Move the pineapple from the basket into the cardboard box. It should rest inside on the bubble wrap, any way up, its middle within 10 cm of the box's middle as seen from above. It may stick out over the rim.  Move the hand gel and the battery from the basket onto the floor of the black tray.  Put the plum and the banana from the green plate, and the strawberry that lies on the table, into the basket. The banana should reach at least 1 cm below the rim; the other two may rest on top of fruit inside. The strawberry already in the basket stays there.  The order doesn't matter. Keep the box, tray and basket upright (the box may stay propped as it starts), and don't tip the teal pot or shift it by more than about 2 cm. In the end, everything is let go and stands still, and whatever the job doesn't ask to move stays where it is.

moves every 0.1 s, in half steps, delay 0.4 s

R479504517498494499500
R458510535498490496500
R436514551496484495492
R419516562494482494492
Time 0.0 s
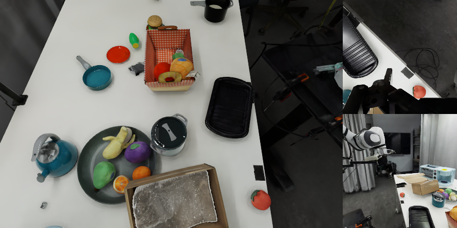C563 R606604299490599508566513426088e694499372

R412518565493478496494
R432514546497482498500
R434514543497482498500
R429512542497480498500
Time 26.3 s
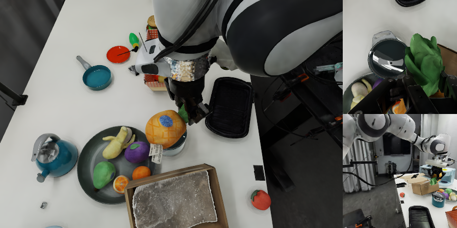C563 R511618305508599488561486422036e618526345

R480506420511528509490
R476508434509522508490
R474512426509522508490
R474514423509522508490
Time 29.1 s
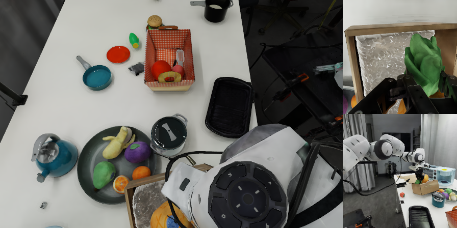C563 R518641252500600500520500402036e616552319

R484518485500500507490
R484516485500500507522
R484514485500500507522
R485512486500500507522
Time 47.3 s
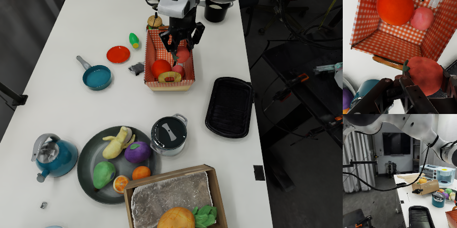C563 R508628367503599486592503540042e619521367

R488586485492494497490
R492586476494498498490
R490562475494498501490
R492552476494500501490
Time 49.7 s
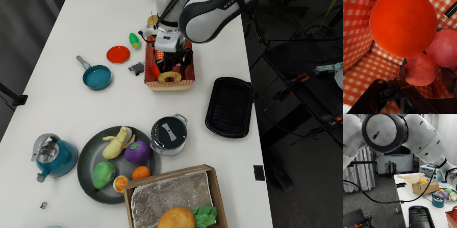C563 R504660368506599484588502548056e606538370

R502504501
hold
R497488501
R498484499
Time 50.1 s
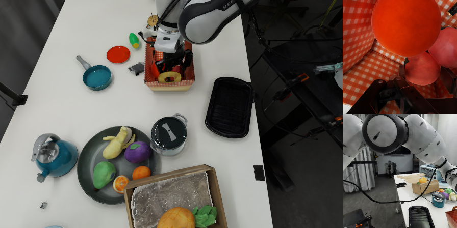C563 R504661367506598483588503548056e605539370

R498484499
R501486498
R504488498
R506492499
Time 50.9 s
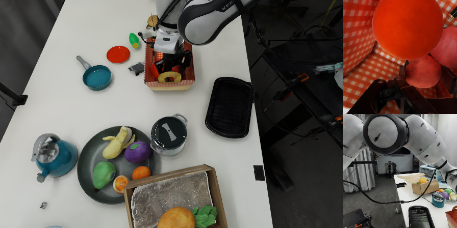C563 R503661368505598483588504548056e605539370

R508500498
R507500500
R504498501
hold
hold
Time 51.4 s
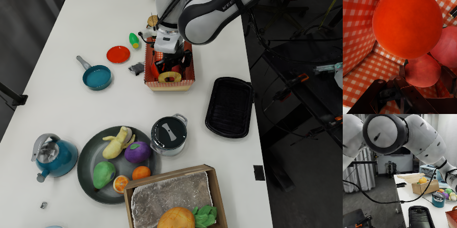C563 R503661368505598483588504548056e605539371

hold
hold
hold
hold
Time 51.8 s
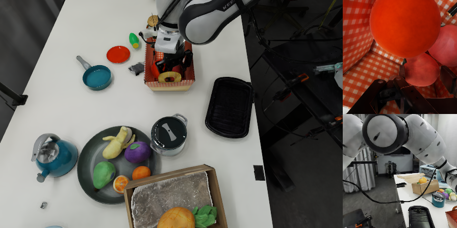C563 R504661367506598483588503548056e605539371

R498484503503506495500
R498468506507512493500
R495442516512524489500
R488424526519532486500
R489426543525538483500
R489438553528540482500
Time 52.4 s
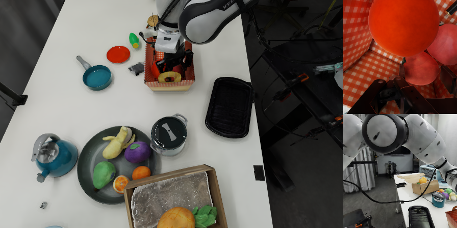C563 R505660367507598482588502547056e606538370

R493464569529540481490
R495486580528538482490
R491502568523530486492
R486516562522526488500
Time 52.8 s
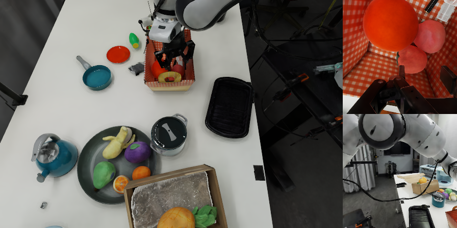C563 R506650370512598486594494534056e607536370

R484524554521522490500
R483524548520520491500
R482522546519518493500
R480518537516514494500
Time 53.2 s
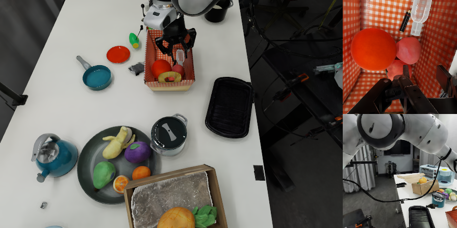C563 R508645380519598492597483516045e607536370

R479520529515510495500
R479522522513506499500
R480526520511504498500
R481528521511504498500
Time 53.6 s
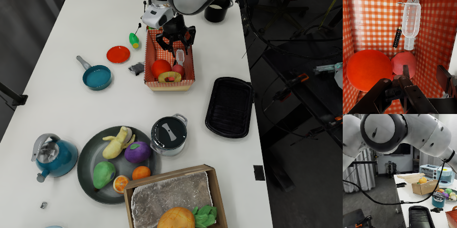C563 R509646386523597495597477506045e605540371

R481530521510504499500
R480526520510504499500
R479520517510504499500
R479514515511502502500
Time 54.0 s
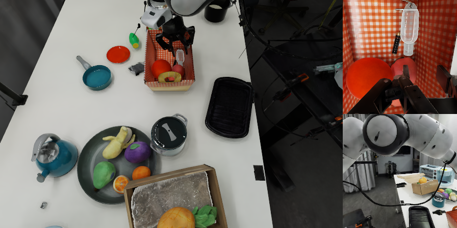C563 R509648388525597496597476503045e604542371

R480510513511502502500
R481510511511502502500
R481510511509502501500
R480510509509500501500
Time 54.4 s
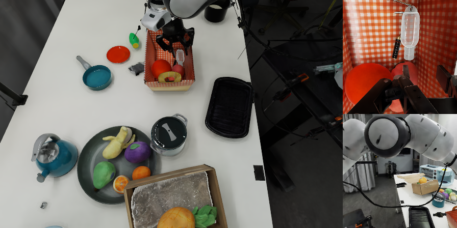C563 R509650389525597496597475501045e603543371

R484508506506500502500
R491506503
R496502499
hold
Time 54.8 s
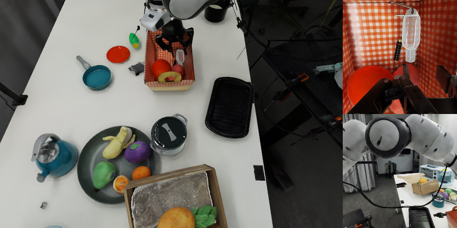C563 R509651390525597497597475500045e603544372

R502496501
R502496501
R504496501
R506498499
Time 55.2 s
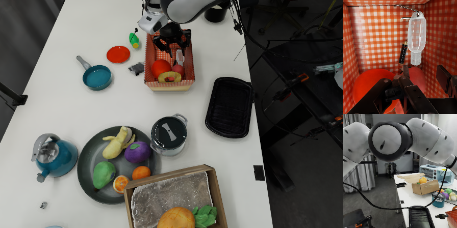C563 R506652390525597500597475499045e602547371

R504498498
R504498498
R504498498
R504498498
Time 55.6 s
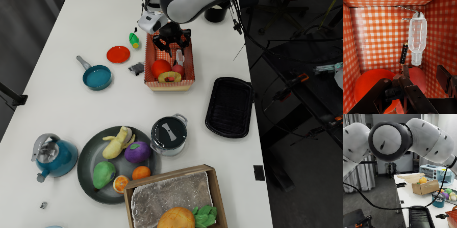C563 R506652391524597500597476499045e601547371

R504498498
R506498499
R504498498
R504498498
R504498498
R504498498
R504498498
R503514499496500499500
R503532499493502500500
R502548501490502501500
R496560502487502501500
R489554502489502502500
R482554502490500505500
R476550501491500506500
R471544500493500507500
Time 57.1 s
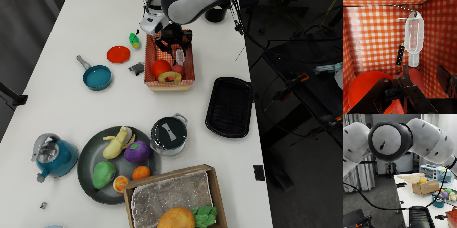C563 R508654391526596498596474499045e601547372

R471542500493498507500
R471542500495498508500
R471538500495498508500
R469538499495498508500
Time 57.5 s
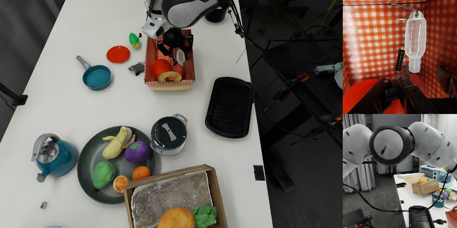C563 R510660391528596495596472498045e601549373

R469538499496498507500
R468538501496498507500
R470532502496498507500
R470528502496498507500
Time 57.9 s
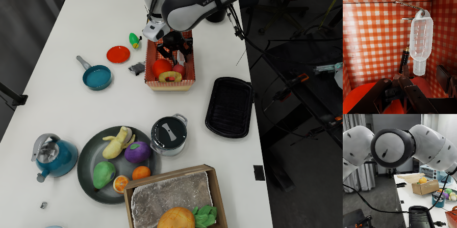C563 R510663391528596495596472498045e600551373

R470522502495498508500
R473520501495498508500
R473520501496498507500
R473520501496498507500
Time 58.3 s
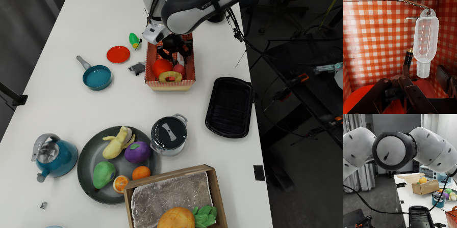C563 R509665390528596495596472498045e599553373

R476520501496498507500
R483518501
R488510500
R493504496
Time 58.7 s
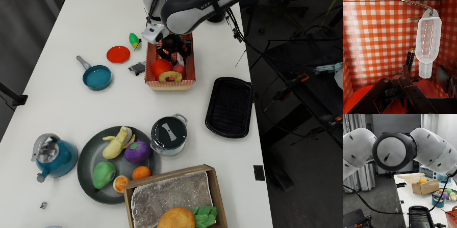C563 R508665391527596494596473498045e599554374

R495504497
R498504496
R499504497
R499504497
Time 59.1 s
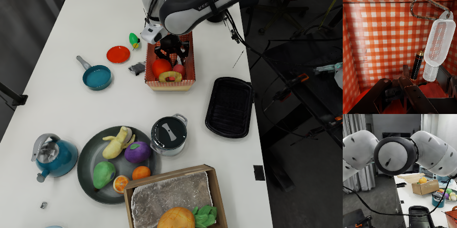C563 R506667391525597492597475499045e599556375

R499504497
R499504497500500500460
R501504498500500500460
R501504498500500500460
R503504502501500498468
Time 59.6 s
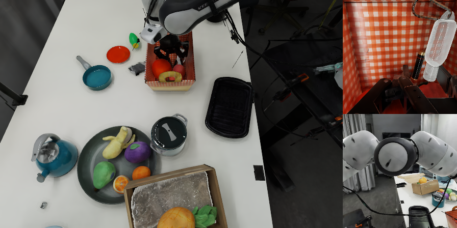C563 R506667391524597492597475500045e598556375

R505504503501500498475
R506504502501500498475
R506504502501500498475
R506504502
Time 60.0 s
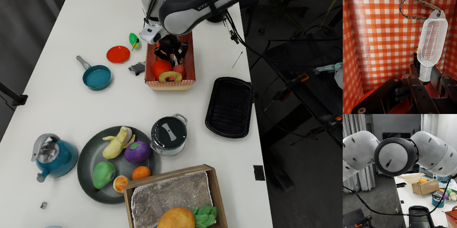C563 R505667390524597492597476500025e598556375

R506504502
R506504502
R506504502
R506504502
R506504502
R506504502
R506504502
R506504502
R506504502
R506504502
R506504502
R499476504
R493450507
R491404506502502501490
R496364507503504502490
R524342489505508503490
R552334472507510504490
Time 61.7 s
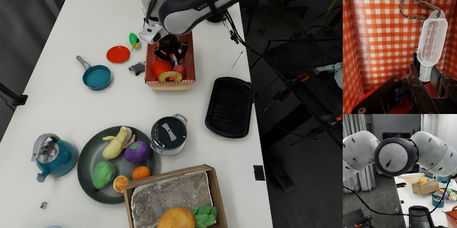C563 R505667390524597492597476500024e599556375

R565374470506510499490
R587416454506510499490
R600456446507510500490
R610478438509510501490
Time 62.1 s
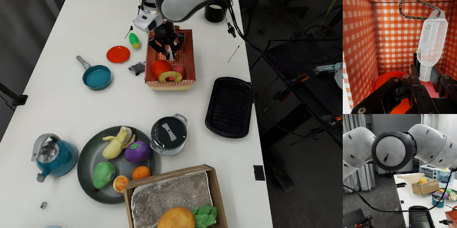C563 R499653390518598492598482499024e600551374

R598482452508508498490
R601478451507508500490
R603474452509508501490
R607472446509510504490
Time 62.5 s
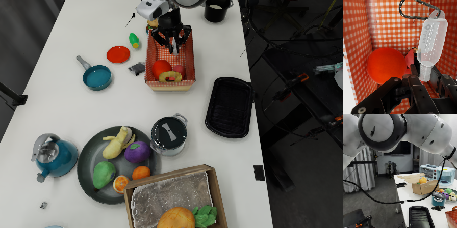C563 R504642383515599492599485497024e607537371

R595472457509508501490
R599472455508508503490
R600474453508508503490
R606476447508508505490
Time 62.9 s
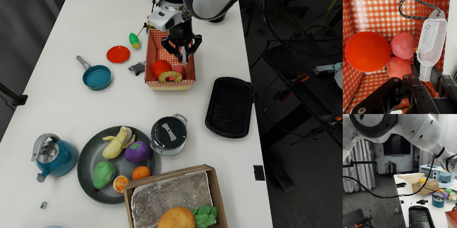C563 R512643374513599493599487495024e612528367

R593476460508508503490
R595476457509508504490
R597476453509508504490
R603478448508508505490
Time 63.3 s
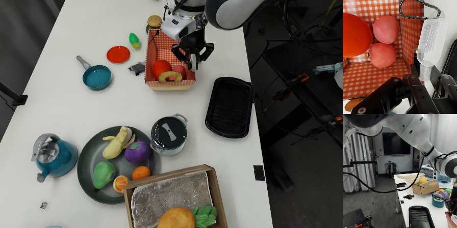C563 R520643366510599493599489493024e619521364

R590478461507506504490
R593478460507508504490
R594478458508508505490
R601478451508508505490
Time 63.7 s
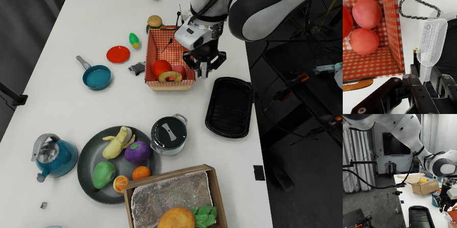C563 R527642358508600495599491491024e625516362

R589480462507506504490
R590488461507508504490
R589500462507508507490
R595510457509510508490
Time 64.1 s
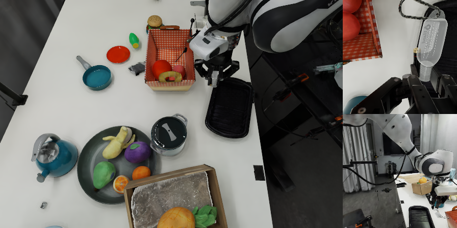C563 R537642349505600496599494489024e632511359

R584536466508508505490
R570556481506506502490
R554568497504504501490
R538554508504504501490
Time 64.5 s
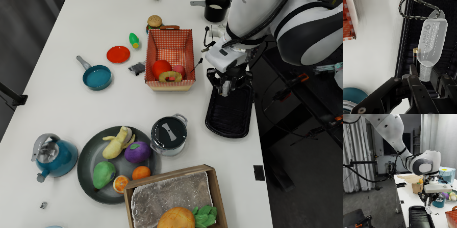C563 R545643340502600497599497487024e637508358

R528552511504504501490
R522546510504504501490
R522542507
R522536507
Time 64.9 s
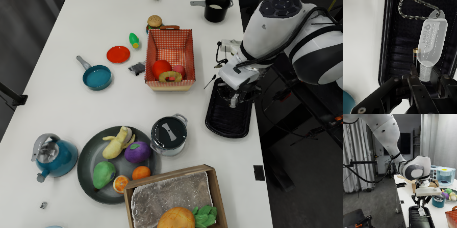C563 R552651335500600498599499486024e637508356

R520528506
R520522506
R518516505
R516512505
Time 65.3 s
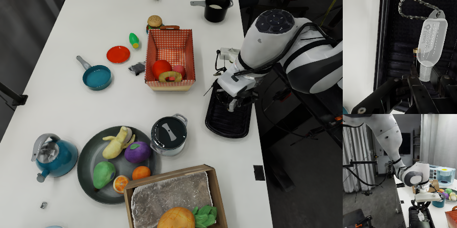C563 R552660335500600499599500486024e632511354

R516510505
R516510505
R514508504
R514506504
